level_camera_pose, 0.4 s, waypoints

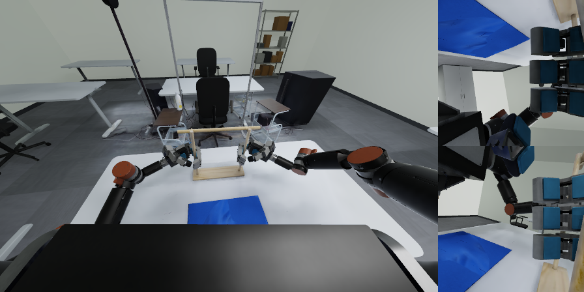R 131 477 395, -62 13 -77, 67 -43 -61, 11, tips -98 -72 131, -86 -92 121, -61 -107 117, -36 -124 114. L -117 477 365, 65 15 -75, 65 41 64, 11, tips -99 74 130, -86 94 120, -59 106 116, -32 119 108. Base. Head 0 43. Camera 707, 0 70 72, 100 0 0
R533619349438513423567457439011t500500500i500500500m500500500r500500500 L471619341565515425565541564011t500500500i500500500m500500500r500500500 B500500500 E500500

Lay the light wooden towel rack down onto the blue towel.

R533620344438520424567463436012t500499499m500501499r500501499 L470621336557524422569538562012t500501499
